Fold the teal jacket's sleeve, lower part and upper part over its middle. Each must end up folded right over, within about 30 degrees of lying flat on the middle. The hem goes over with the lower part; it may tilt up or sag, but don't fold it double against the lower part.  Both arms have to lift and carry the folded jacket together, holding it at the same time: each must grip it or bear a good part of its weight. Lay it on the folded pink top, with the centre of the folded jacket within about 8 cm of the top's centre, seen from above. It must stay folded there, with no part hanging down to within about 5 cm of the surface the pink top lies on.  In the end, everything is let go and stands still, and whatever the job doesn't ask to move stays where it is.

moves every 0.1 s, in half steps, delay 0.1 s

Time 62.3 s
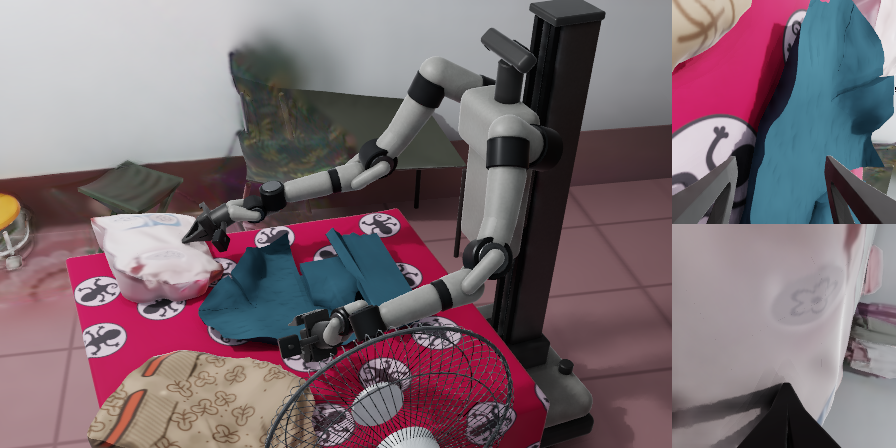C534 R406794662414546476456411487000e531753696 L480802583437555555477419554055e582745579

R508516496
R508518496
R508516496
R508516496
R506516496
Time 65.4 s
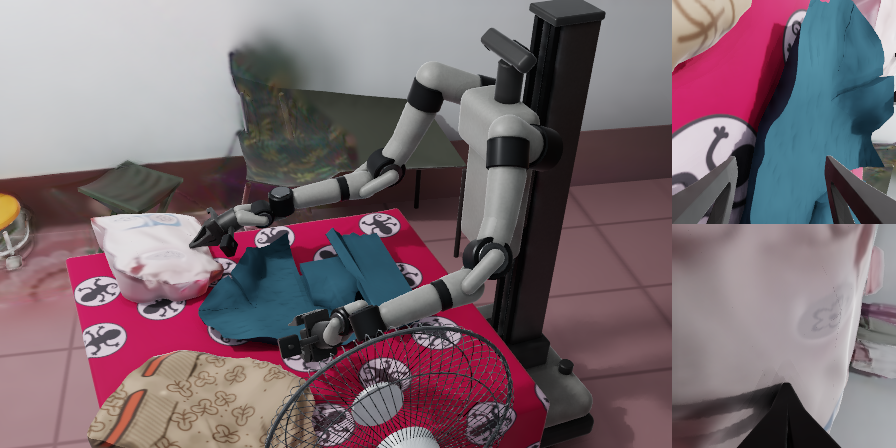C534 R411796660414546476456411488000e536760697 L480802583437555555477419554055e582745579

R507504492
R505504493
R502502494
R502502494
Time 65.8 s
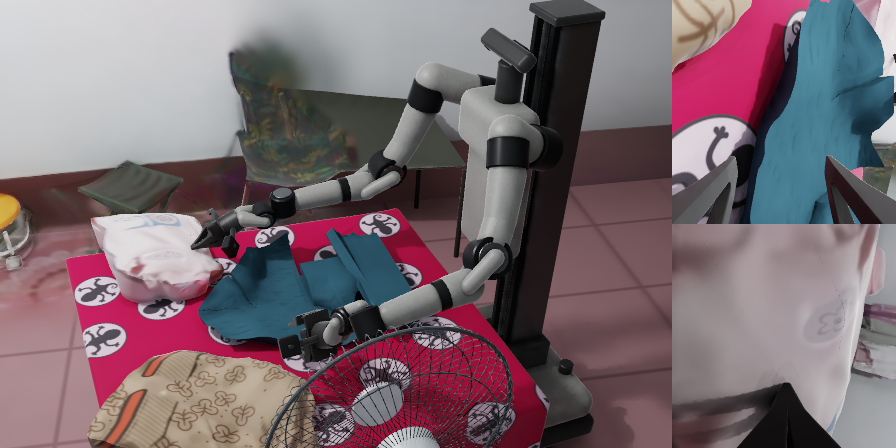C534 R412797659415546476455411487000e537761697 L480802583437555555477419554055e582745579

R501502496
R501500496
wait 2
R508488503498502499500
R515474505494504500500
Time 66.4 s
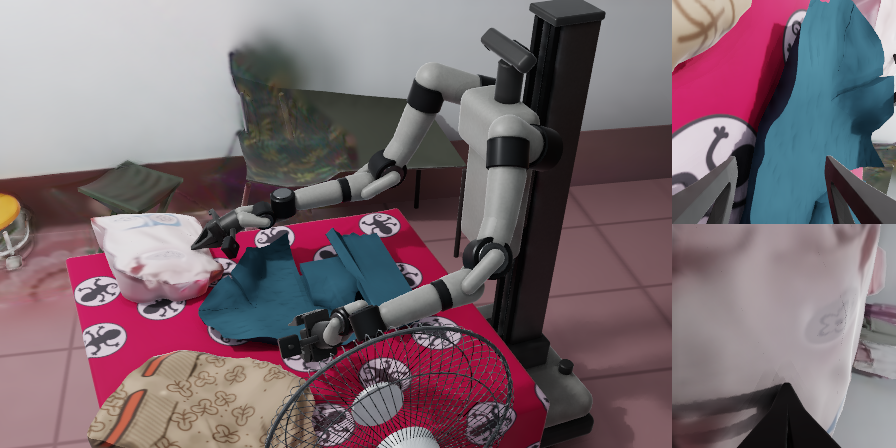C534 R412797659415547476455412487000e538762697 L480802583437555555477419554055e582745579

R521462531488510504500
R519446558484514509500
R516442572485514512500
R517450581486516510500
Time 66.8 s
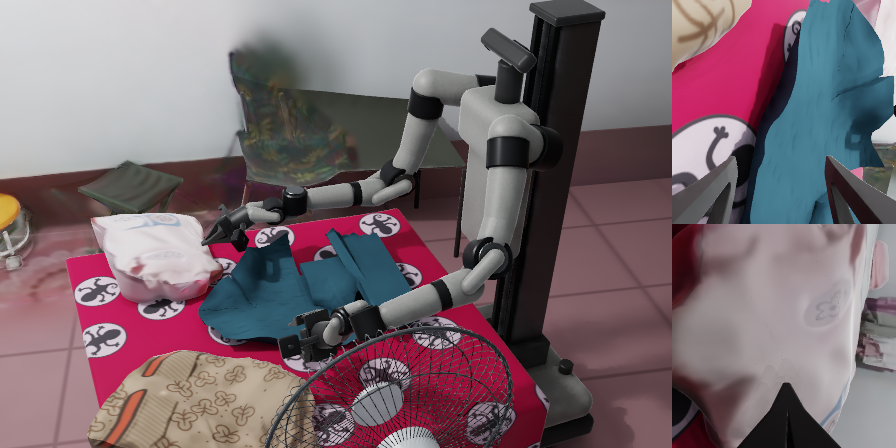C534 R419794662415546476453412497000e546769699 L480802583437555555477419554055e582745579

R507464556493512508500
R505482540495508509540
R504492542494506511540
R507504545492508510540
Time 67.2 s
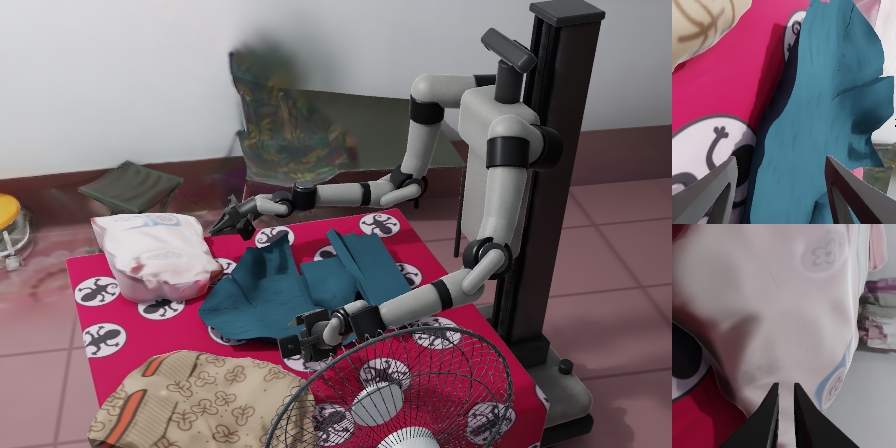C534 R423794671413545479453412505020e553774702 L480802583437555555477419554055e582745579

R502508546494508511540
R495490526496504511540
R487488519497504509532
R484488515497506509516
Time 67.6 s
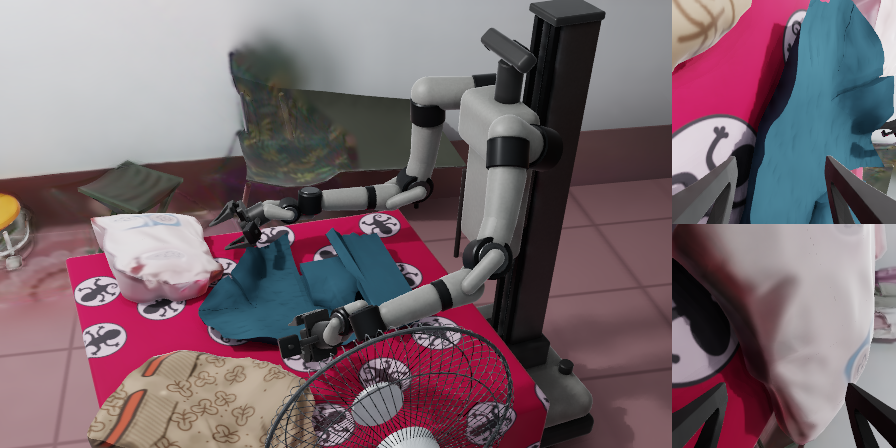C534 R426801676412543480454412510080e556776703 L480802583437555555477419554055e582745579

R484488515497506509505
R481478510496504511500
R481474512496504511500
R479470510496504511500
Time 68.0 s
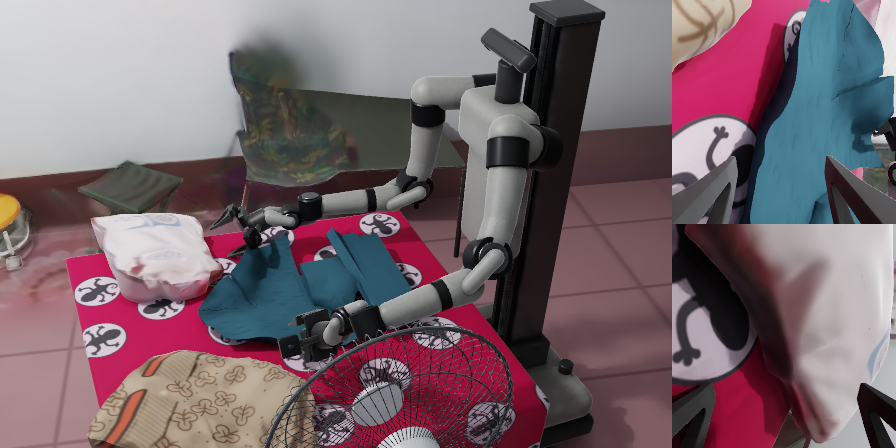C534 R426806678412543481454412512090e556776703 L480802583437555555477419554055e582745579

R478470507496504511500
R479474505497504509500
R481478506497504508500
R484476509499502508500
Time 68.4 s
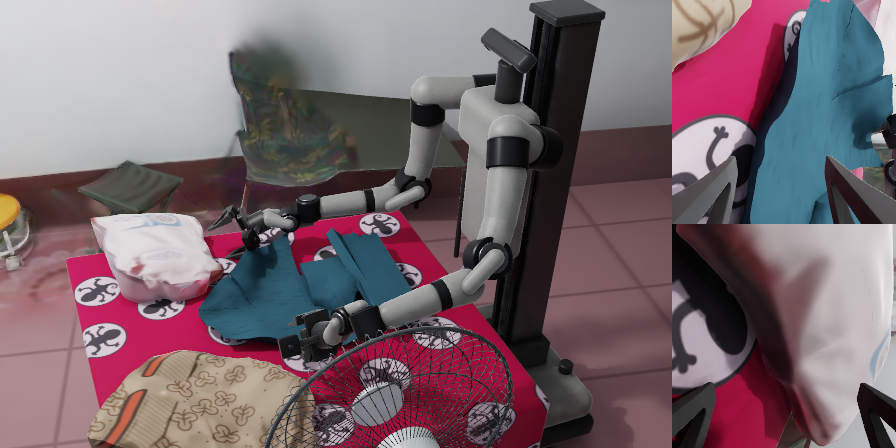C534 R425807678411541482456411514089e555776702 L480802583437555555477419554055e582745579

R486476510499502508500
R488476510499502508500
R488476510500502506500
R488476510500502506500
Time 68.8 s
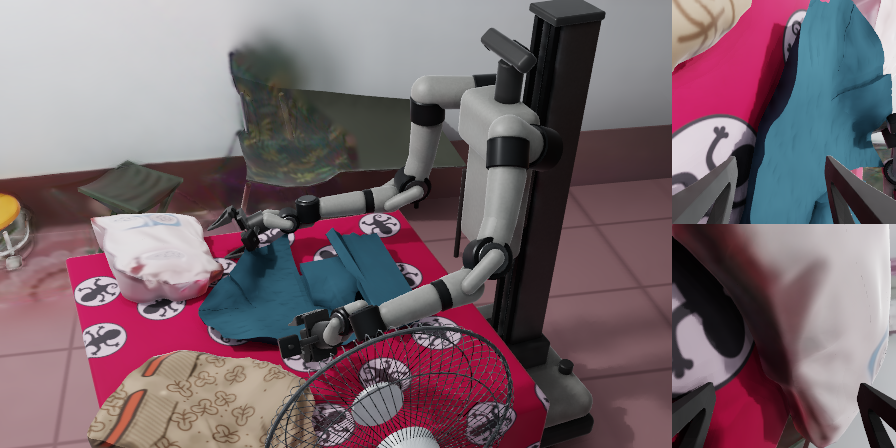C534 R425807677410540482457411514089e555775702 L480802583437555555477419554055e582745579

R488476510500502506500
R488478509
R492480505
R493484502
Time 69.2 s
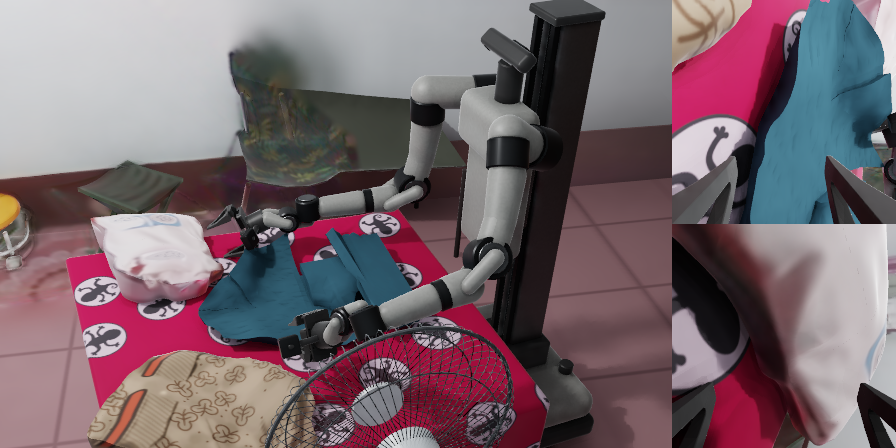C534 R424806678410539482458410515089e554775702 L480802583437555555477419554055e582745579

R496490501
R497492501
R499496502
hold
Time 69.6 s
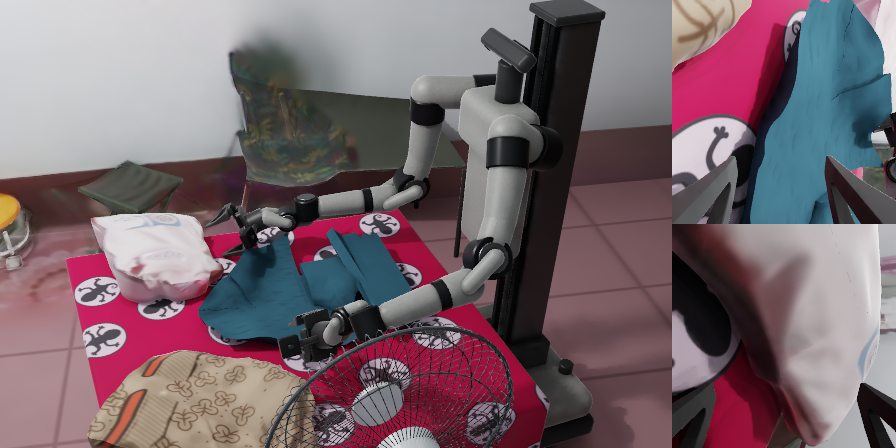C534 R423805678409538482459410515089e554775702 L480802583437555555477419554055e582745579

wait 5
R509484512500500500474
R519466524500500500474
R536466535501498498486
R550478537
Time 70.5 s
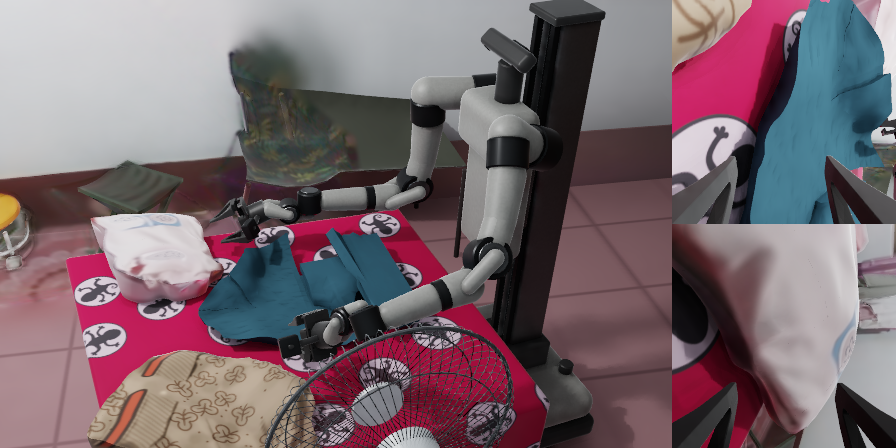C534 R425798681409536482461409515062e558777704 L480802583437555555477419554055e582745579

R556484540501496496500
R563492532503490499500
R568498529504484499500
R571508526504480499500
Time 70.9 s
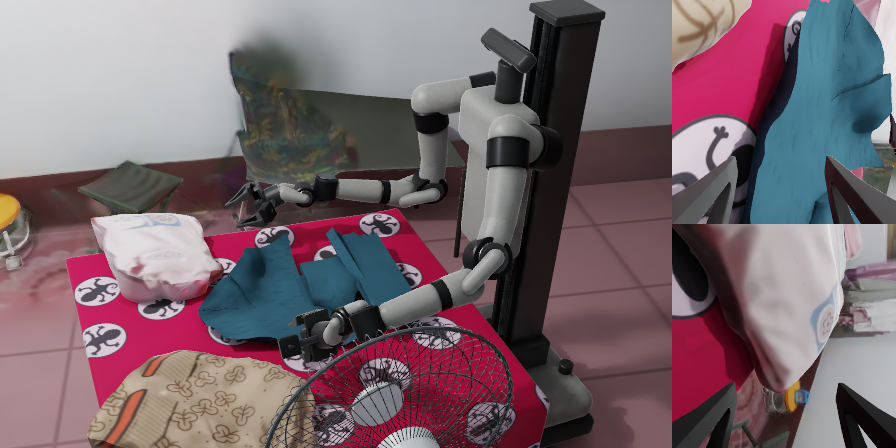C534 R436792689409535477462409513062e569781711 L480802583437555555477419554055e582745579

R574512525504480499500
R574514519504480499500
R575516517504480499500
R574516519506482500500
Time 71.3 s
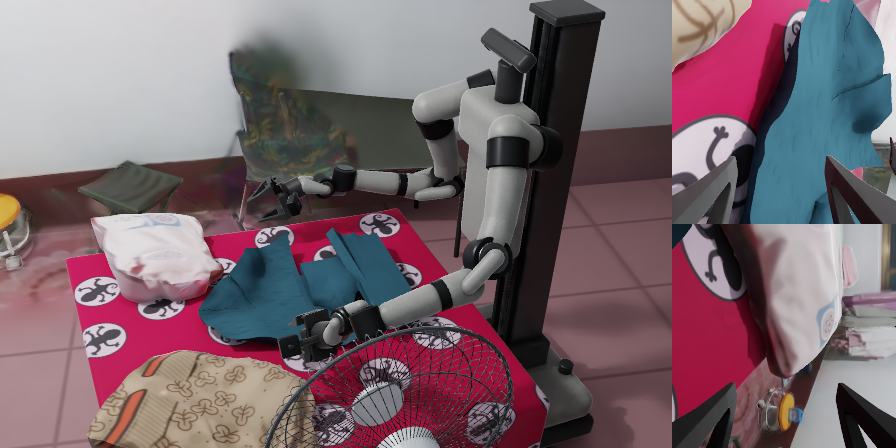C534 R450791693412533465462408506062e581783720 L480802583437555555477419554055e582745579

R574514519506482502500
R575512517504480501500
R573512520504480501500
R574510519504480501500
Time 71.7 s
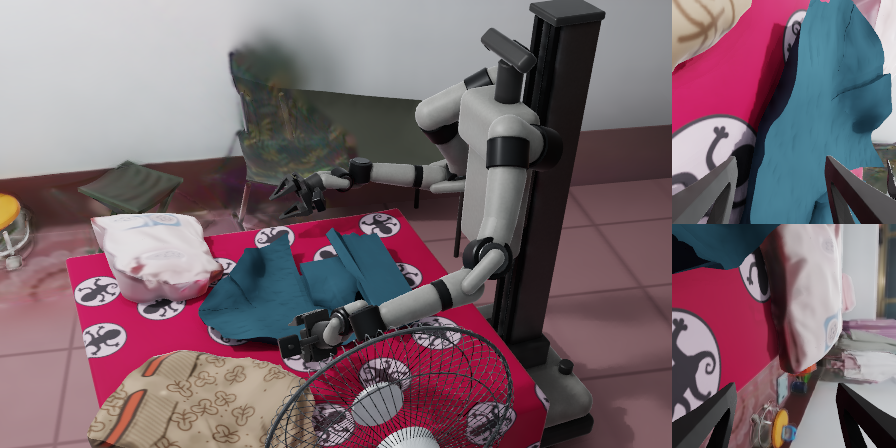C534 R464792698417533455464407498062e593781728 L480802583437555555477419554055e582745579

R575512517504480501500
R576514515504480501500
R576514513504482501500
R574514512504482501500e545488504
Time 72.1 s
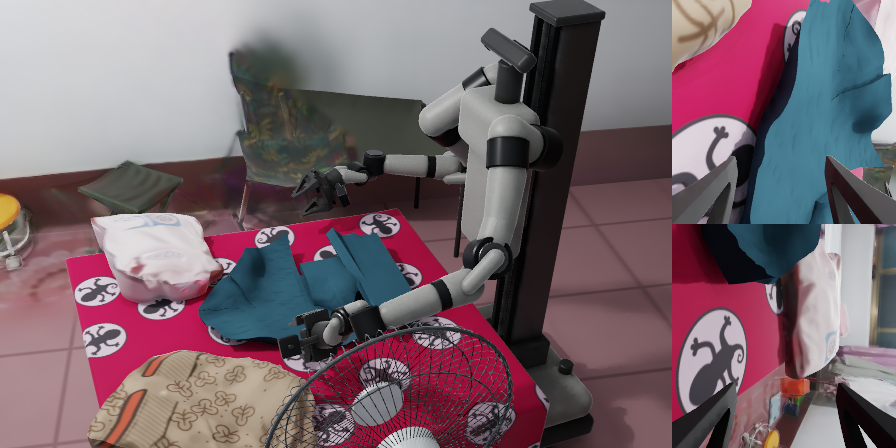C534 R479793702423532444468406491062e602778734 L480802583437555555477419554055e582745579

R576518507504480501500e542492496
R573520505501482503500
R574522506502482501500
R573526503502480501500 L499504502
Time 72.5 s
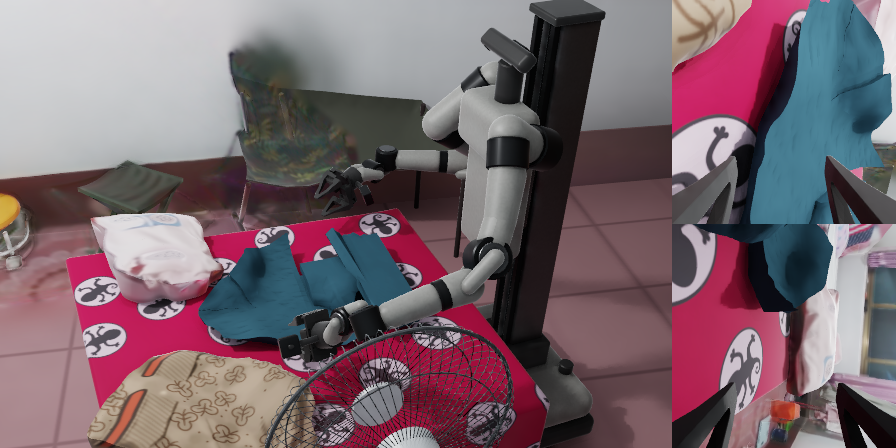C534 R494794702431530434473405484063e610775735 L480802583437555555477419554055e582745579

R572528501504480501500e525502477 L499508502
R573532499506480502500e523510461 L499510504
R569528498502484501500 L500516506
R569528493502482501500 L498520510502498501500
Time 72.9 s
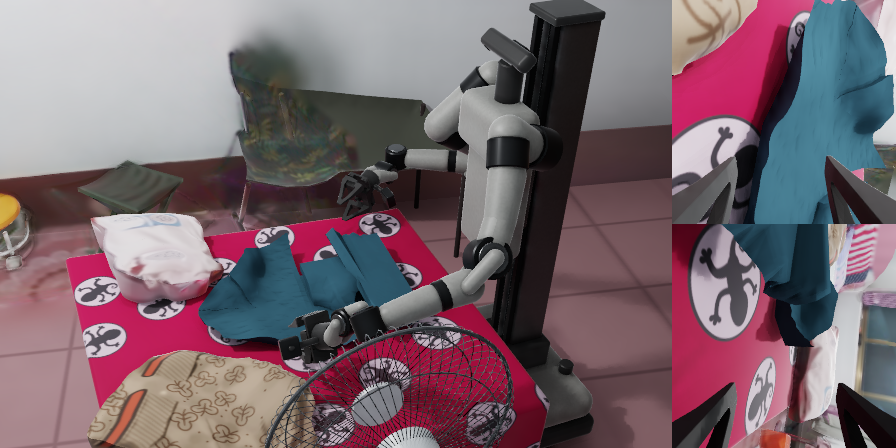C534 R509798701442530424479405478063e616775732 L480803582436555554477419554055e582745579

R570530489504480501500e517506466 L498522512
R559528477504488501500e519512447 L500524513
R543522471500498500500 L498518512
R533514467497498501500 L497512514
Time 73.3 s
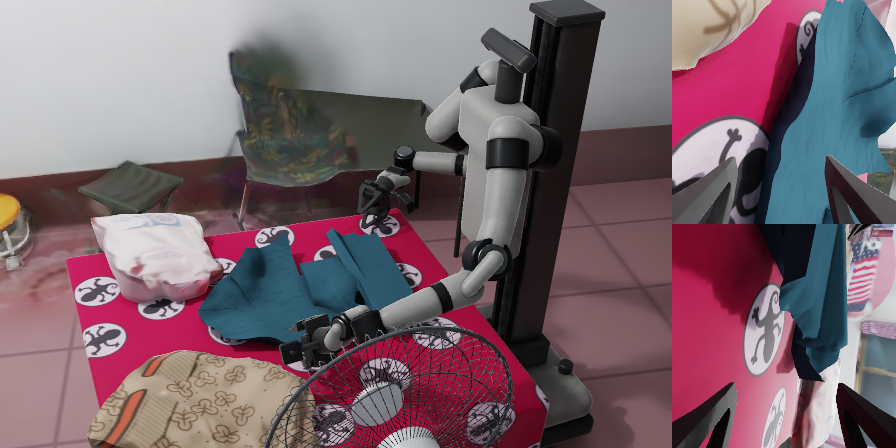C534 R522803698450532419483405473063e620775727 L480806583435554553476419554055e582747580

R530516475500496500500 L497512514
R525512479 L500512513
R518510481 L498510512
R513510481 L498508512
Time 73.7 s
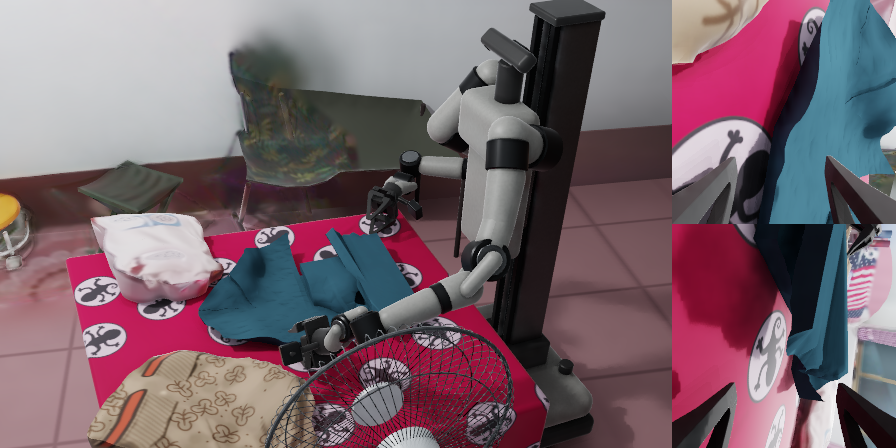C534 R527805693452532418485405472063e623775722 L480808584435554553476419553055e581747581

R508508484 L497506514
R505504485 L498506512
R507506486 L498506512
R507508486 L498506512
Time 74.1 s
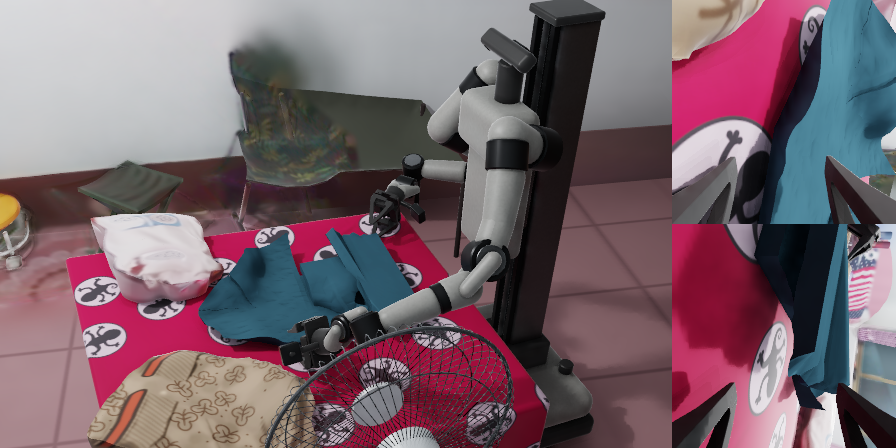C534 R528806690452532418485405472063e625775718 L479808584435554554476419553055e581748581

R505506485 L498506512
R505504491 L498506510
R504502495 L499504508
L500504506
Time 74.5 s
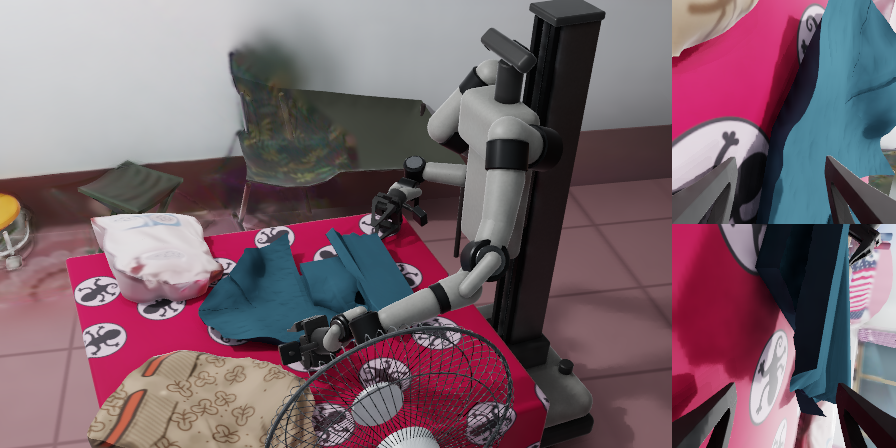C534 R529806688452531418485405473063e625776714 L479809585435554554477418553055e581748582

L500504506
R500504500 L500504506
R500504500 L500502506
L501502503
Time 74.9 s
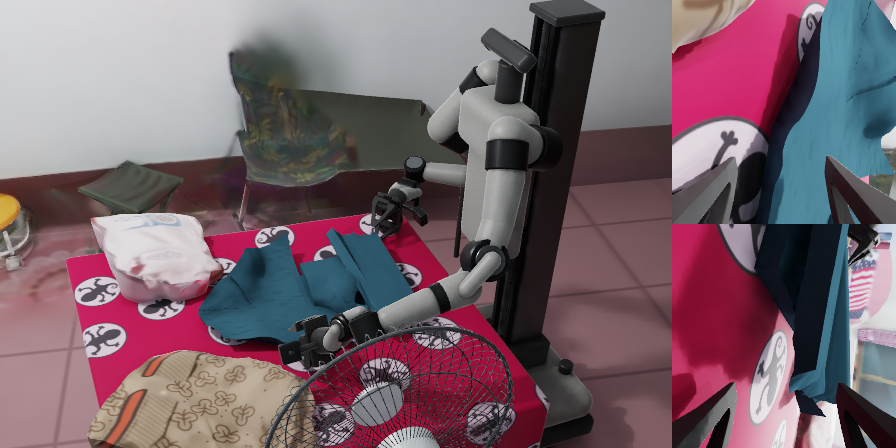C534 R529806688452531418485405473063e625776713 L479809586435554554477418553055e581748582

hold
hold
hold
R489500479
R475500457
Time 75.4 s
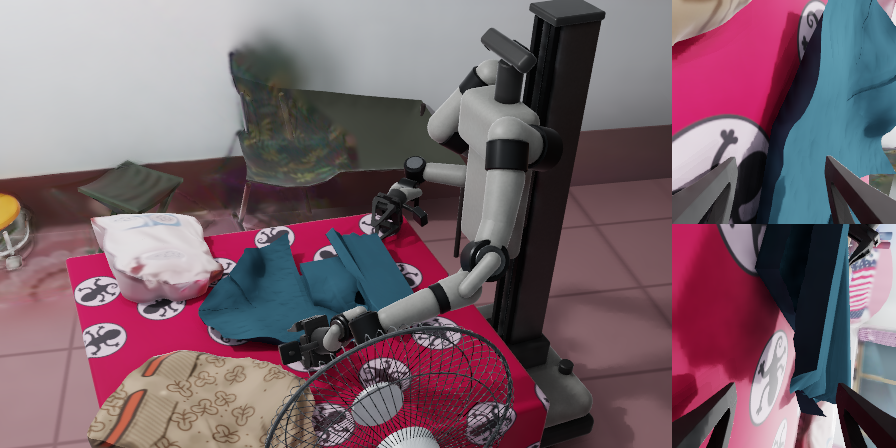C534 R529807687452532418484405473063e625776713 L479809586435554554477418553055e581748582

R467498450
R461496454e484510498
R471498464e488506504
R482498474
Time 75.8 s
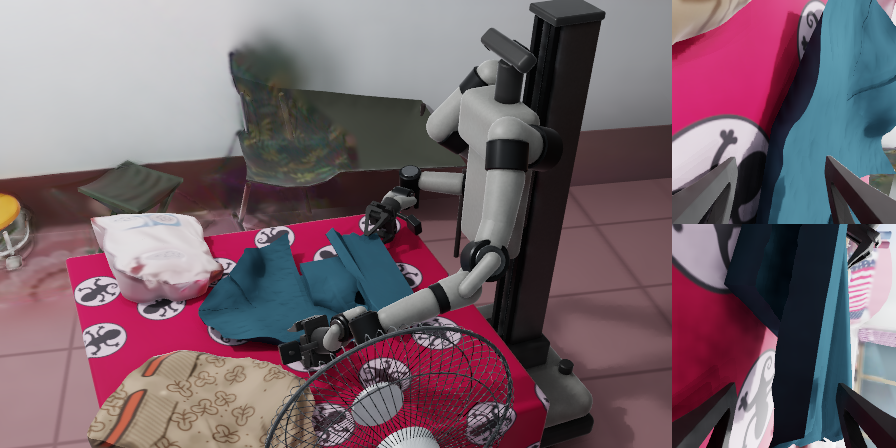C534 R524807677452530418484405474063e622778710 L479809586435554554477418553055e581748582

R489500490502500501460
R492498497502500501460
R495500502502500501460
R497506503503500499468
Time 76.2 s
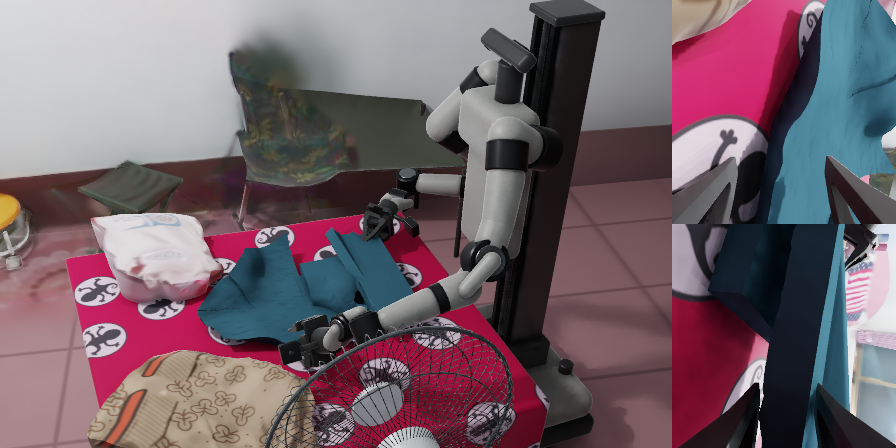C534 R522806674452530417485404475032e621778710 L479809586435554554477418553055e581748582

R499510504503502497471
R499510504505502498472
R499510504505500498472
R499508504 L496500511
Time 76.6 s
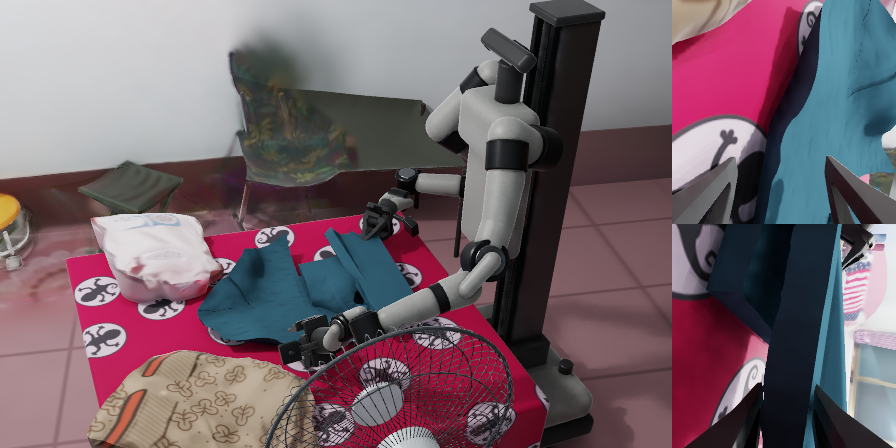C534 R522805674452529417485404475030e621778710 L479809586435554554477418553055e581748582

R501508503 L492500523
R503510503 L490500533
R503508503 L488500538
R501508503 L490500528
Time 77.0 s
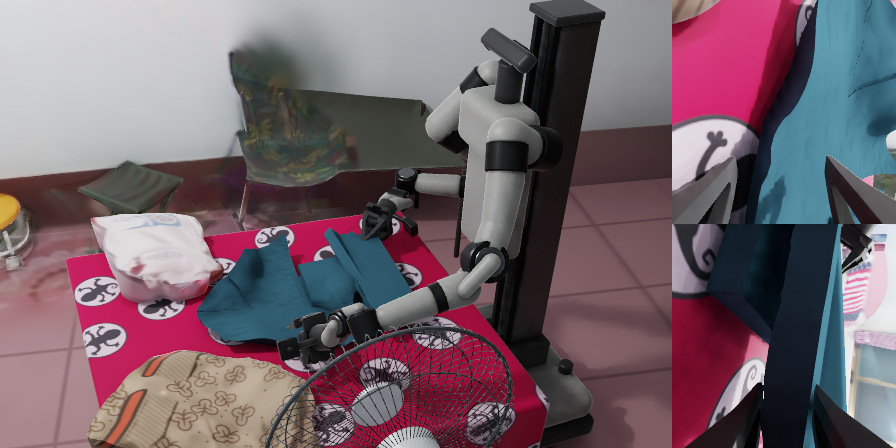C534 R522805674452529417485404475029e621779710 L478810589436555553476420555055e581750583

R503508503 L492498523
R503508503 L492482521
R501508503 L491470520504506501500
R501506503 L493456519508514514500
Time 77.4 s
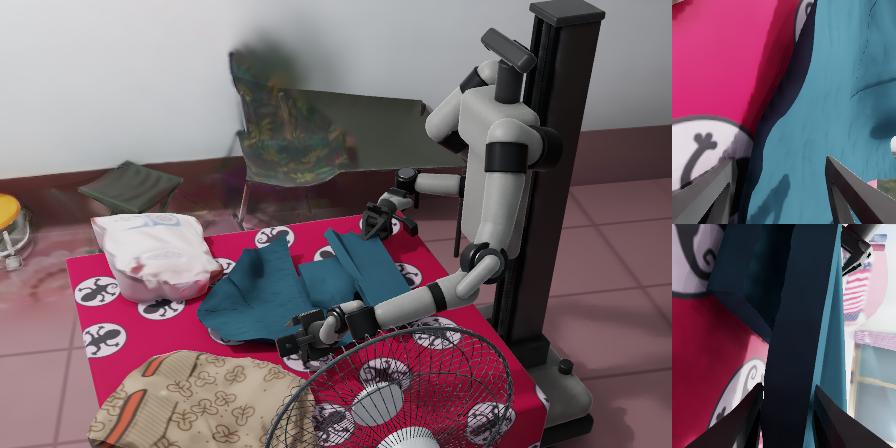C534 R522805674453529417485404475029e621779710 L477810591436557551475421556055e582751583

R501506503 L495444519510520525500
R502506501 L501448522505522532500
R502506501e505498510 L504458523498524533500
R502506501e505498510 L509464522496524535500
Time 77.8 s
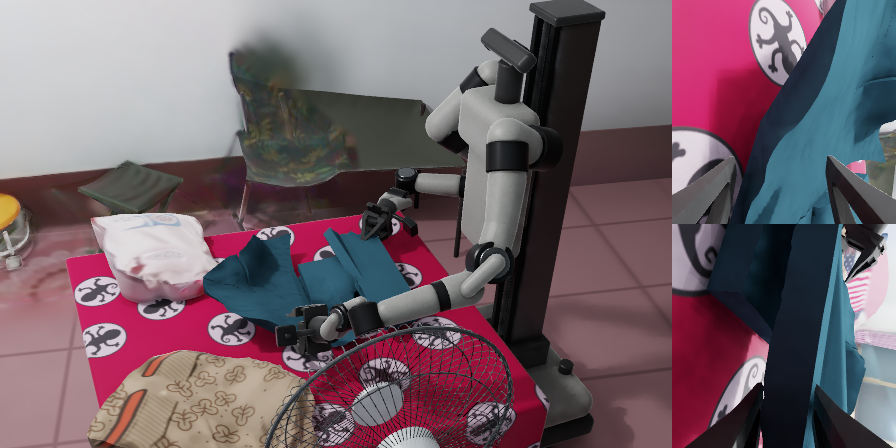C534 R521805674452530417485404474029e621779710 L478802591434547559494419558056e584749580

R505506498 L514472520497520531500
R504504499 L510480519501514522500
R504504499 L508484518502512518500
R504504499 L508484518499512519500
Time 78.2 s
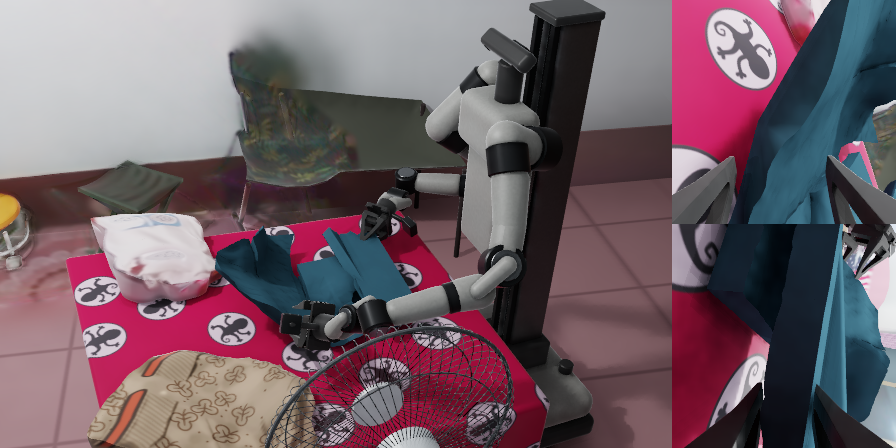C534 R521805674452530418485405474030e621778711 L479798592433538564515422561056e590749577

R503504499 L510482519499512519500
R503504499 L508484518501512515500
R503504499 L508484518502512518500
R503504499 L510484521501510520500
